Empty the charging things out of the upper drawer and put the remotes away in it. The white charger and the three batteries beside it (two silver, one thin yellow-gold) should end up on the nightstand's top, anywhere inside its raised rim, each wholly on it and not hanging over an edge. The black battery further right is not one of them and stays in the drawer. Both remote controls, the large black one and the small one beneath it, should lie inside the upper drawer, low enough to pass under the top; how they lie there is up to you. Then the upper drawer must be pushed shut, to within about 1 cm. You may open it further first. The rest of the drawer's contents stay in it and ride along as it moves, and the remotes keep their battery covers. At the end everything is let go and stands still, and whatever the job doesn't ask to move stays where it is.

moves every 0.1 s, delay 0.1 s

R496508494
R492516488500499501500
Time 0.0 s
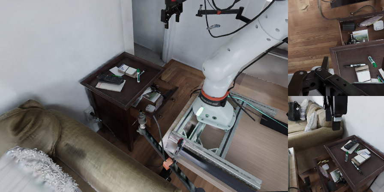C546 R539605486513599500429509430088e601520389

R483533476499497501494
R474546465500496503494
R467558455500496504491
R465565449500496505500
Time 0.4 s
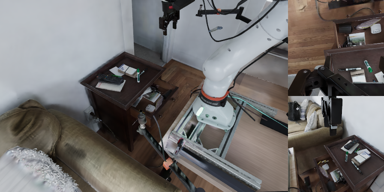C546 R535614480513599499432508427082e601520390

R465567446499496505491
R465568446499496505495
R465568447499496505492
R464569448499496505500
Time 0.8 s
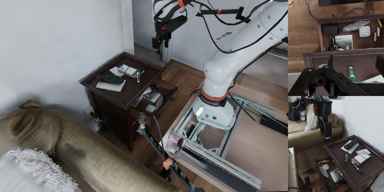C546 R524636462510600498437505423072e599520391

R464569448499496504492
R464570449499496504495
R467563455499497503493
R470556460498498503500
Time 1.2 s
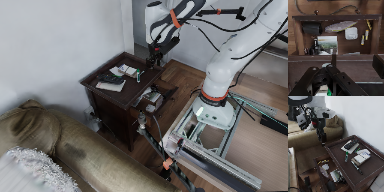C546 R515654449507600498441502419064e592518396

R476542471498499502500
R481531480
R486520488
R488512492500501502500
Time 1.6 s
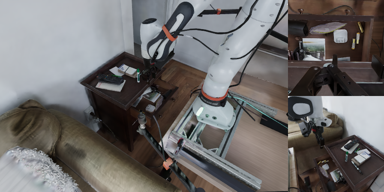C546 R510667440506600497443501418061e580518403

R490506495
R491502497
R492500498
R492499498
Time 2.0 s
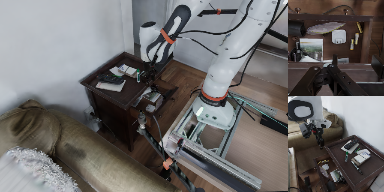C546 R509669438506600497444501417061e577519404

R492499498
R494500498
R496500499
R498500500
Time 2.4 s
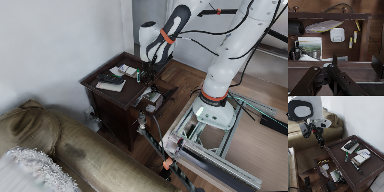C546 R508669438504600497443500418061e577519404

R499500500
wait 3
R501510497499500499491
R501520494499500499491
R502542488498499497477
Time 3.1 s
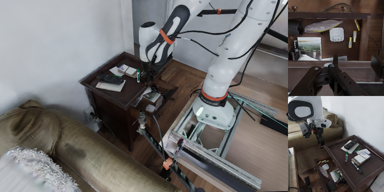C546 R507670438504600496442500418052e573519406

R503561483497499496484
R505578479496500494467
R505590477495500493478
R503593478495500493464
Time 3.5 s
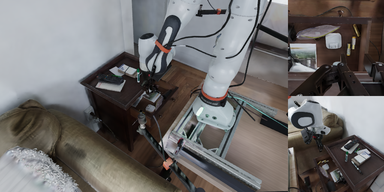C546 R509687432508600494442499418028e558525413

R501594480495499493472
R501583485496499494483
R501572491497499495493
R505557493498499495500
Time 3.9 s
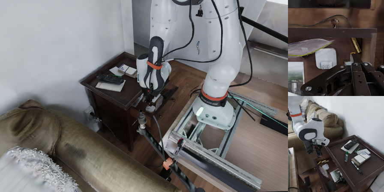C546 R510711425514598489442499418000e536540423

R510545494498499496500
R521528489499499497500
R530515484499499497500
R536505480499499497500
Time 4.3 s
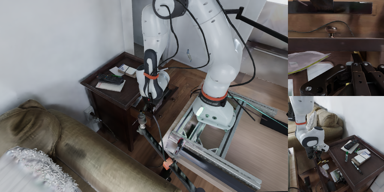C546 R514723422517598487442499419000e526551427

R542498475498499496500
R542496475498499496500
R539495477498499497500
R531495482499499497500
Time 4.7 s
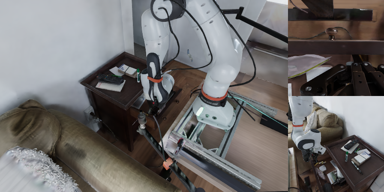C546 R522724416519597485442499418000e525552427

R524495487
R517495492
R513496494
R511496496
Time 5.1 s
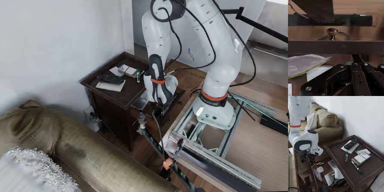C546 R526724414520597485442500418000e524553426

R510496496
R510496496
R510496496
R510496497
R508496498
R504496499
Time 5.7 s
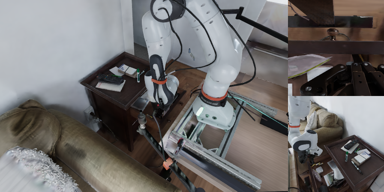C546 R528723413521597485442500418000e524553426

R501496501
R498497502
R497497502
R497498502
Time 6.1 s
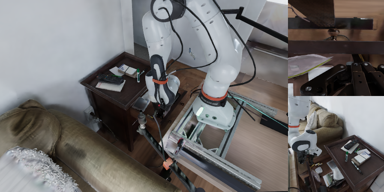C546 R529723412522596485443500418000e525552426

R497499502
R497499502
R498500502
R498500502
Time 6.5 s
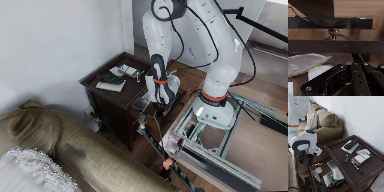C546 R528722413521597485443500418000e525552426

R499501502
hold
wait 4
R495494505499500500515
R491487509499500500515
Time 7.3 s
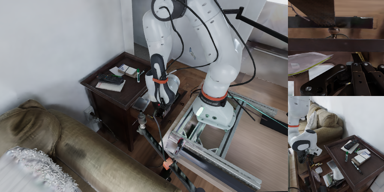C546 R528722413521597485443500418003e526551426

R486482528500498500540
R483478546500496500536
R484481554499495501540
R487484556499494501540
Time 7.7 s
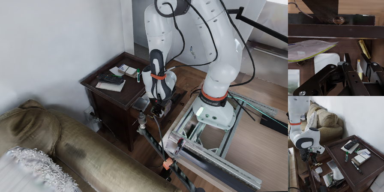C546 R523718422522597487445501417033e530547426

R492490544498495501540
R495494532498495501537
R497498518498496500531
R498500510498497500520
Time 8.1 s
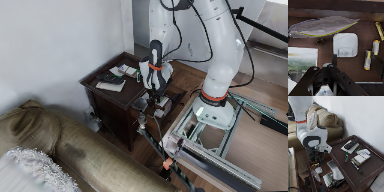C546 R521715435522597487447501415072e534543430

R499500505499497500511
R500501503
R501501502
R501501501
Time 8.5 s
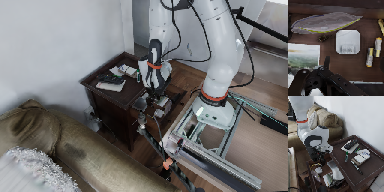C546 R520715436523597487448501415083e535543430

hold
hold
hold
hold
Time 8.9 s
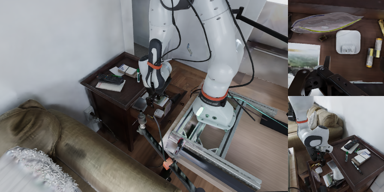C546 R520715436523597487449501414083e535543430

hold
hold
hold
hold
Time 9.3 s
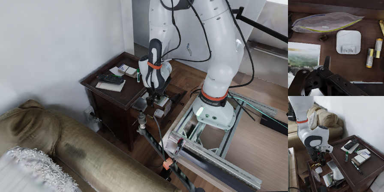C546 R520715436523597487450500414083e535543430

hold
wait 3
R503512496
R507523494
R509534493499501501500
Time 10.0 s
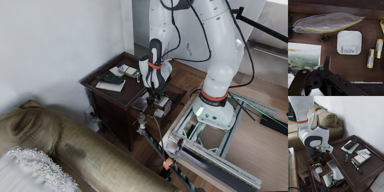C546 R521715436523596487450500414083e534544431

R508540494
R507541495
R505537496
R502529498
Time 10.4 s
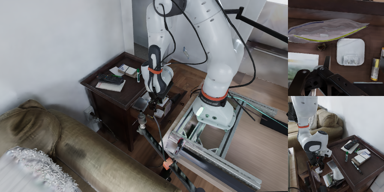C546 R525724433524596485449500414083e529551434

R500524500
R499519501
R498516502
R499515502
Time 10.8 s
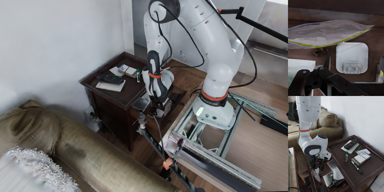C546 R526730432524596485449499414083e526558437

R499514502
R499514502
R500514502
R499511502
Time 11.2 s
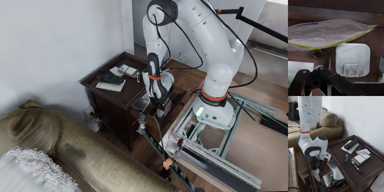C546 R527733432524596484449499414083e524561437

R499508503
R499506503
R498504503
R498503503
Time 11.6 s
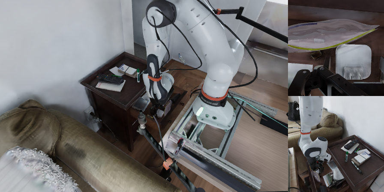C546 R527734432524596484449499414083e523563438

R498503503
R500503503
R501502502
R501501501
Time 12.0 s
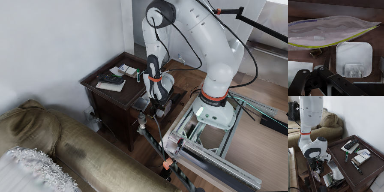C546 R526735432522597486449499414083e523563438

hold
hold
hold
hold
hold
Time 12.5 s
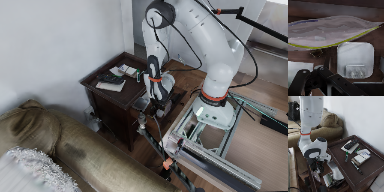C546 R526735432522597486449499414083e523564438

hold
hold
hold
hold
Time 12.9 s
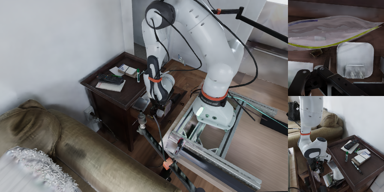C546 R526735432522597486449499414083e523564438

R501499500500501500460
R500499500500500500460
R500499500500500500460
R500499499500500500460
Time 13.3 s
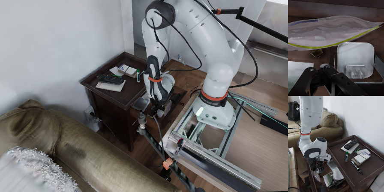C546 R526735433522597486449499414059e523564438

R500499499500500500460
R500499499500500500460
R500499499500500500460
hold
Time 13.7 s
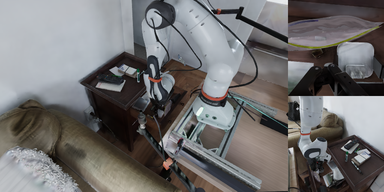C546 R526735432522597486449499414059e523562437

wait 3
R496489503
R492479507
R480464516500498500490
R472452523499495499490
R471430524499488498490
R473414524499482498490
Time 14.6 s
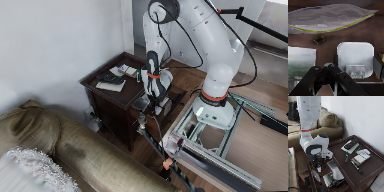C546 R519726437521597488452499412059e529553434

R476403523499477498490
R479398523499474498490
R471409530500471498490
R461422539500469498490
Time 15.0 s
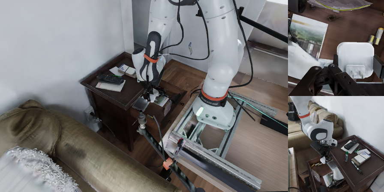C546 R509699444523597493473499404059e542536426

R448448552500470498490
R438471562500471497490
R438505562500471497490
R442531560499471496490
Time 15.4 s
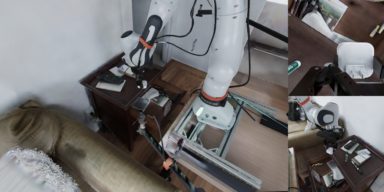C546 R495684455522597501499501400059e548531422

R462558542499477495490
R480574527498483495490
R492569516499490496490
R496557512499494498490
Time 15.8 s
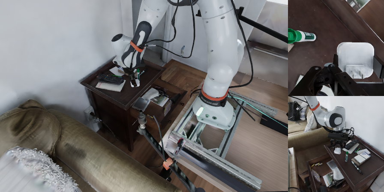C546 R485698464525597505521500402059e537541429

R496538513500497499490
R495524514
R495514515
R495509514
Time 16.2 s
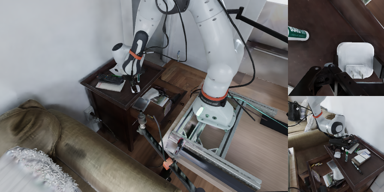C546 R485706464526597504523498403059e532548433

R496507513
R497507512
R497507512
R498507510
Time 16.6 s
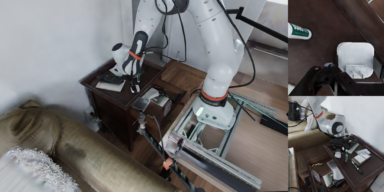C546 R484706465526597505524499403059e531549433

R498506507
R499504504
R499502501
hold
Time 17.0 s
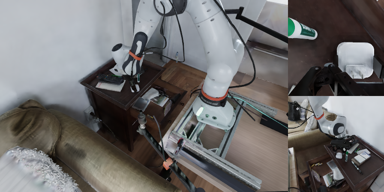C546 R484708468526596506524500403059e531550434

R500500498
R500500498
R500500498500500500514
R500500498500500500513
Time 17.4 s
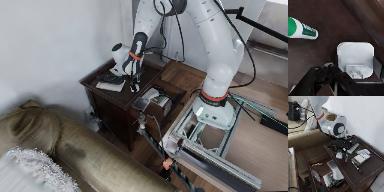C546 R484708468526596506524500403059e530550434

R500500498500500500513
R500500498500500500507
hold
hold
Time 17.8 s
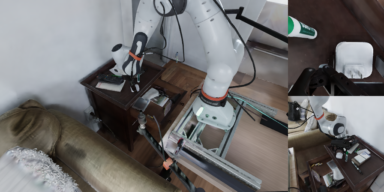C546 R484708467526596506525499403072e530550434

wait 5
R501487500
R501475500
R506452493499496501500
R513432484498492501500
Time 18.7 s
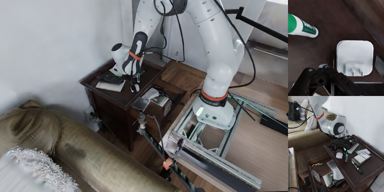C546 R482706468524597506524500403072e532548434

R531429461496480503500
R548432440494470504500
R560465426493462505500
R564496422492459507500
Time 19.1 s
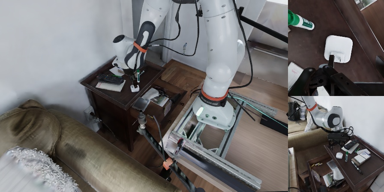C546 R487689456518598507546498411072e542536428

R561531428492458508495
R555554436491459508495
R544561447492462508500
R535563455492466506500
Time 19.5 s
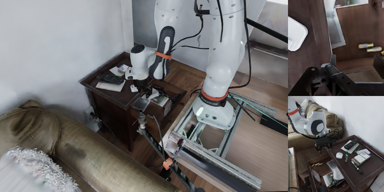C546 R503700435506600505579499438067e543534423

R524552467495475504500
R515542479498481502500
R507528490500487501500
R501519499501490501500
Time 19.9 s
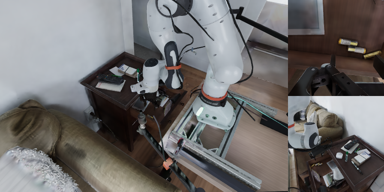C546 R511713423502600498590498456067e529545419

R497510506502493501500
R496505511502495501500
R497502511502496501500
R497500510502497501500
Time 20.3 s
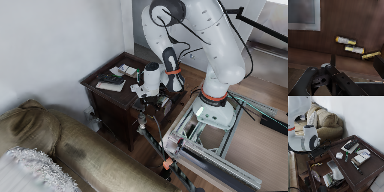C546 R511715423501600498591498459067e524549416

R497500509502497501500
R498500509502497501500
R498501507502498500500
R499501504
